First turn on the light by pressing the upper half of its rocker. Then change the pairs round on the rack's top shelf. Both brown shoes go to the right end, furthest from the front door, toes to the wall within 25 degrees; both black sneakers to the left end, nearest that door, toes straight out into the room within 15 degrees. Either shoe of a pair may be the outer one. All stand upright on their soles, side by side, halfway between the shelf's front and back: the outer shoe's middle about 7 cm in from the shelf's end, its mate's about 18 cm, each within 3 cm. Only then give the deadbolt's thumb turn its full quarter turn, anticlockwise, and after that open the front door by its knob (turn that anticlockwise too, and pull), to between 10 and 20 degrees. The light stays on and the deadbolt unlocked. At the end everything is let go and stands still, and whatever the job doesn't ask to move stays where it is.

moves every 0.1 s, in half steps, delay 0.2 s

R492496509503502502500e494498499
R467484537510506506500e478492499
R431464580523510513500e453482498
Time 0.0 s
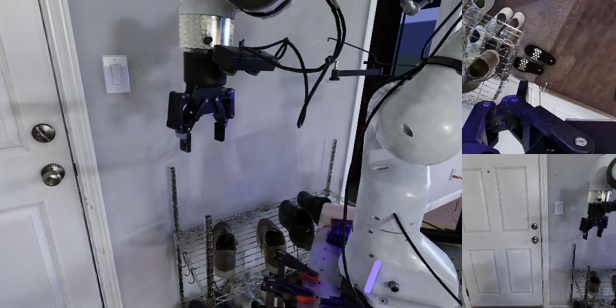C520 R488542371493600502439498420087e607450345

R390440631535518520500e420472502
R353418674543522525500e387462508
R325400704548524530500e358458522
R362426651534518522500e382466524
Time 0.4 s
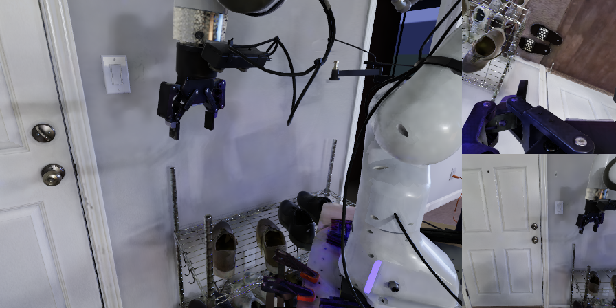C520 R476534386483597518435502424087e601448345

R350420663534516524500e370468541
R337408683538514531500e365474558
R370424645531510527500e394482547
R362418663530508531500e386488566
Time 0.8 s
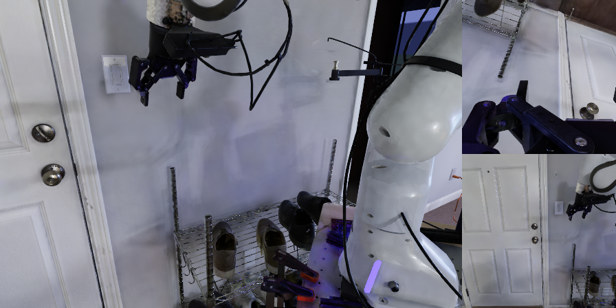C520 R459523408473589536429507430087e587444347

R358412679531506534500e383494583
R352400701534504541500e380502599
R360406706532500541500e385510616
R378422691525496537500e399516622
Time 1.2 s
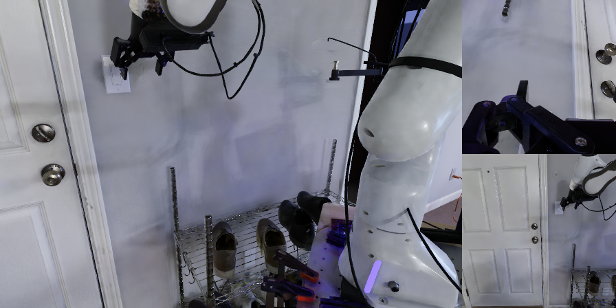C520 R440510433460575553426507433087e573442356

R401440664519494534500e418522614
R425452630515494527500e438522596
R445466588510496519500e456518569
R461474547505496512500e473512542
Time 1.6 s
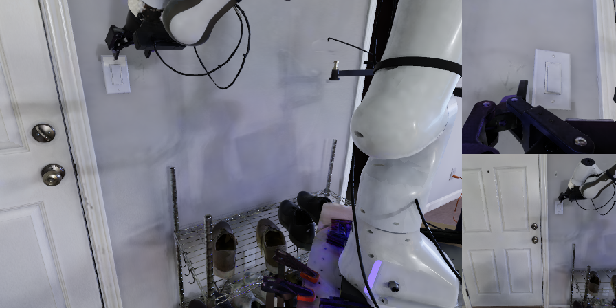C520 R426499460447559561426503433087e561443370

R472478521502498508500
R482480508503498506500
R486484504
R491486504
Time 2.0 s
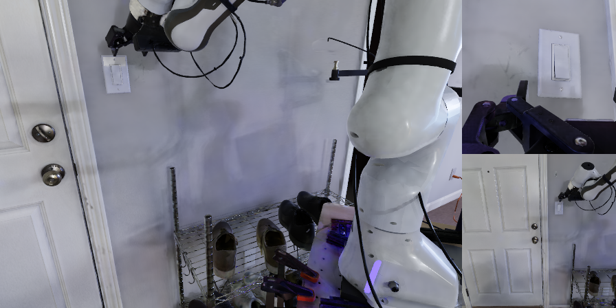C520 R421497468443555561427500432087e556445376

R493488505
R494490506
R495494504
R496498502
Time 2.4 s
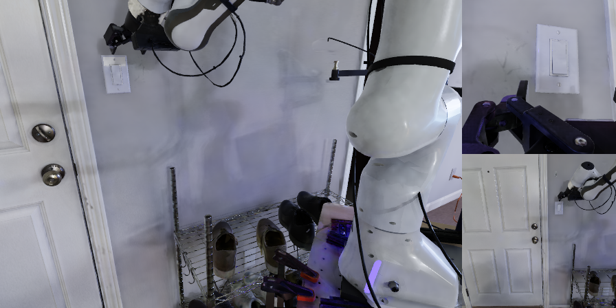C520 R421496468442553562427500432087e556445377

hold
hold
hold
hold
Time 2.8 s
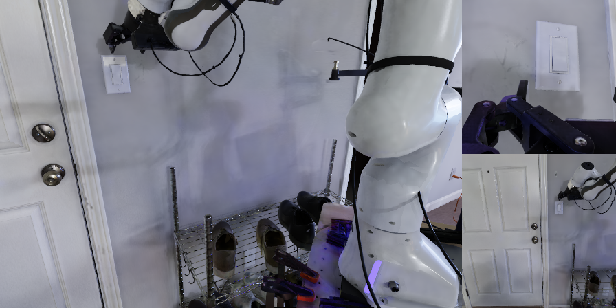C520 R420496469442553562427500432087e556445377

hold
R490512510500500500460
R479524520500500500460
R468536528498500499460
R461542535498500499460
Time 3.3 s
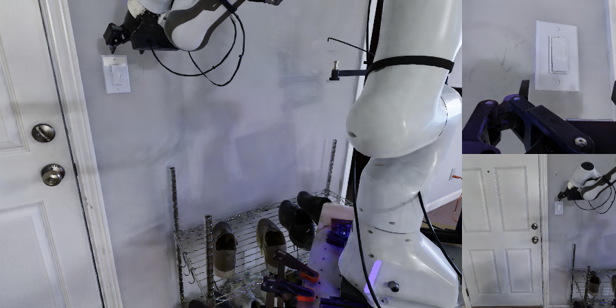C520 R420496469442553562427500432074e555446379

R456542540498500499460
R455540541500500500460
R454536543500500500460
R454534543500500500464
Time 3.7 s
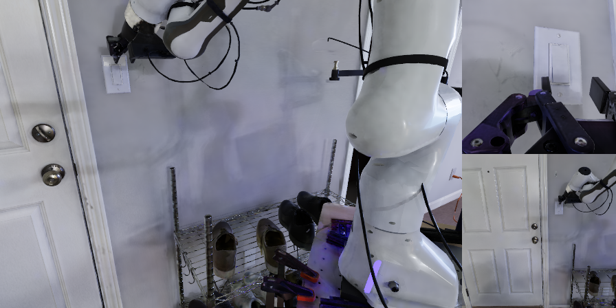C520 R416502473442553561427500431041e551448384

R454528543500500500473
R453524542502500501483
R458518536503500499492
R463512532
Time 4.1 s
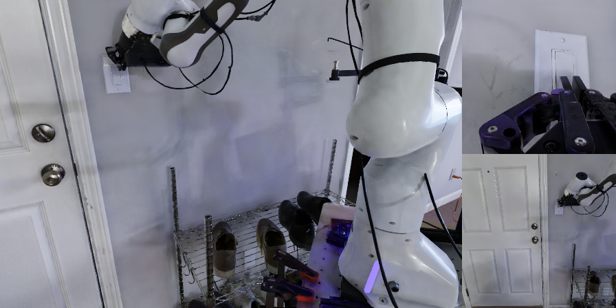C520 R410508480442554561427499431000e546453391

R475506520
R484502512
R490500506
R494498503
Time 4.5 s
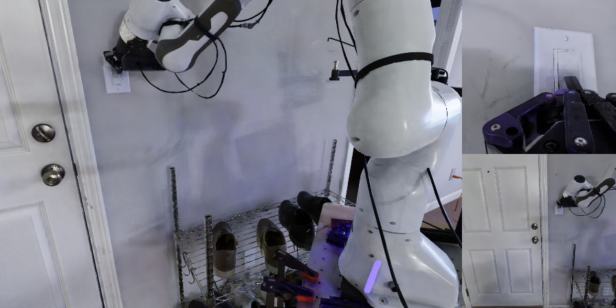C520 R406510484441553561427498431000e543456395

R494498503
R495500504
R510492483
R528484463
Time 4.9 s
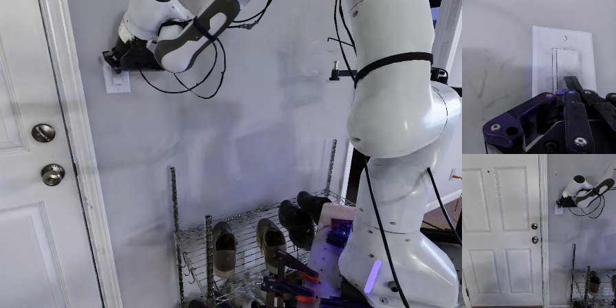C520 R406509484441553561427498431000e542456395

R542480448
R554478439
R561482438
R557490450
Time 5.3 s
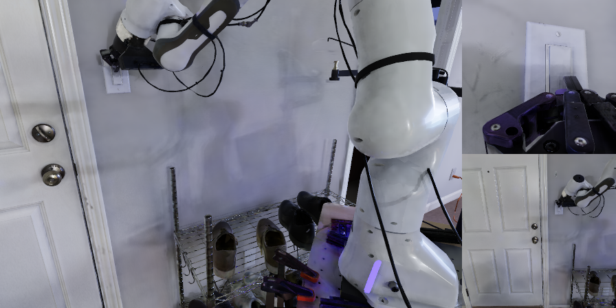C520 R405507481440552561428500430000e543455393

R554496455497506498500
R551500460497506498500
R548502461497504498500
R544502463
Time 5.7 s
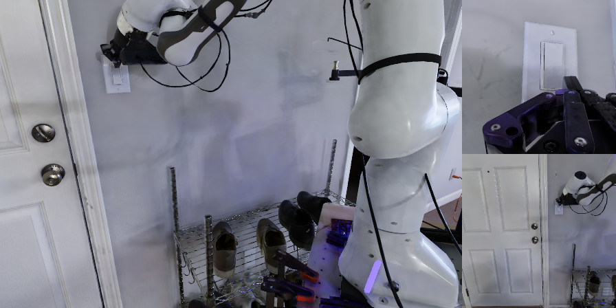C520 R409504475441552561428500430000e546451388

R543502465
R542502464
R542502464
R538502466
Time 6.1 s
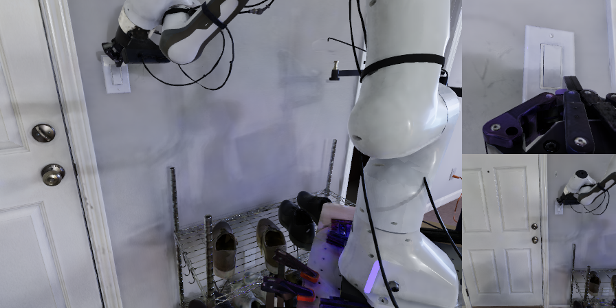C520 R412503473441552561428501430000e548450386

R535504472
R530506476
R526508478
R525508480
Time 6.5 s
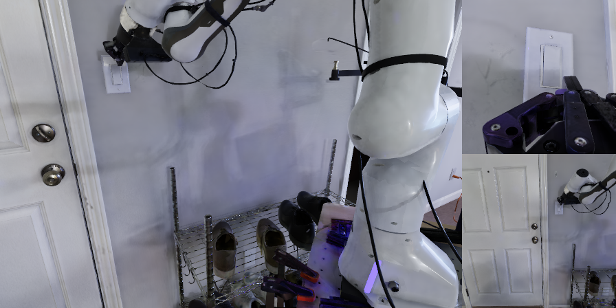C520 R413503471441552562428501430000e550449384

R525508480
R523506483
R519504488
R513502494
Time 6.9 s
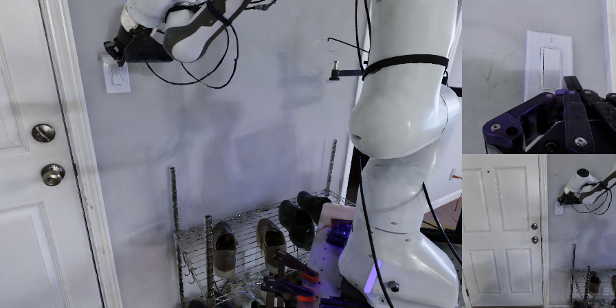C520 R414503470442553562428501431000e551448383

R505502499
hold
R496502502
R495502504
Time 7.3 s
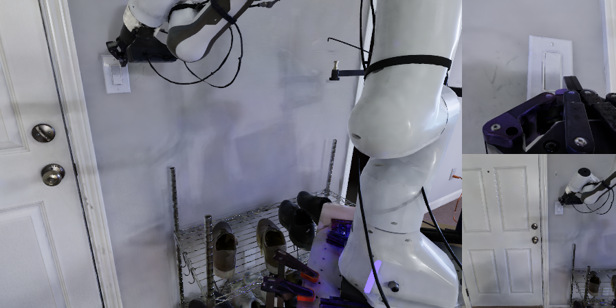C520 R417504468442553562427500432000e552447381

R494500503
R494500503
R494500503
R493500500
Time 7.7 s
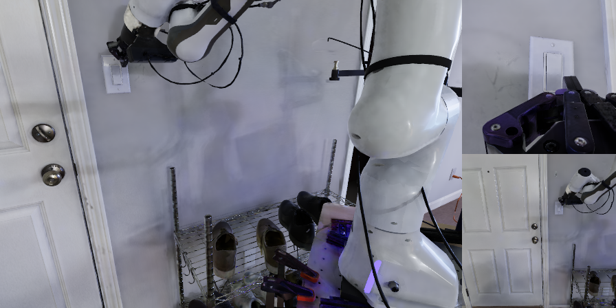C520 R417504468442553562427500432000e553447381

R493500500
R493502500
R497512505499500497500e493504508
R504540514499500490500e489508515
R516584528499500478500e482512527
R534636541496500463500e477520540
R555688548492498449500e470526552
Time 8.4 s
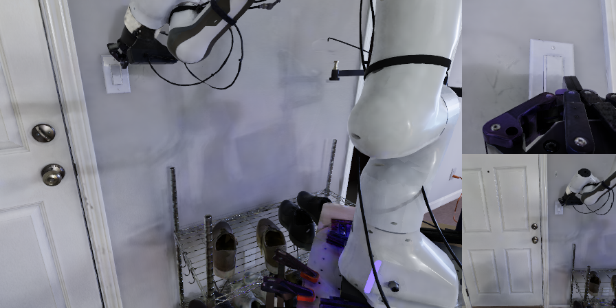C520 R418507469443555561427501432000e551448383

R575728546487496439500e467534564
R597758535483492430500e467542573
R616778519477486424500e467548580
R587698506481488445500e478536559
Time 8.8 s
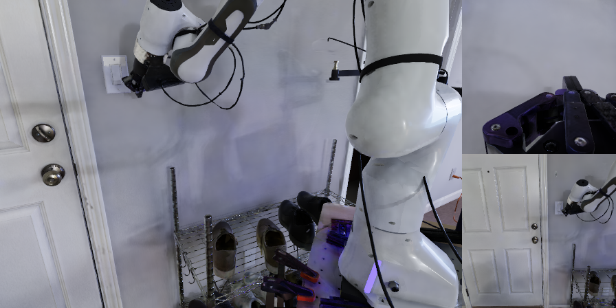C520 R428538477460572557430516430000e548452391

R598700490476484445500e481540561
R618708471470478439500e484546564
R648736444461472431500e486554573
R611676451469478450500e490542557
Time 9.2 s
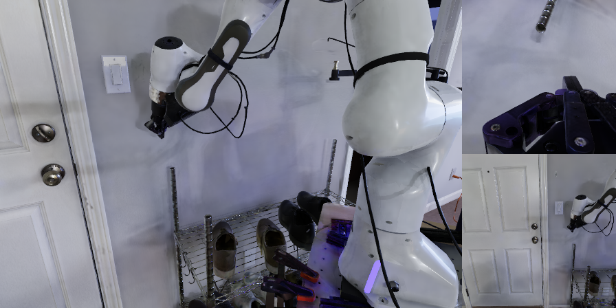C520 R441569477477586546440525424000e544458400

R614674434463474451500e493550560
R624666417457470450500e496552560
R638672393449466448500e498558563
R637662378445466455500e502562564
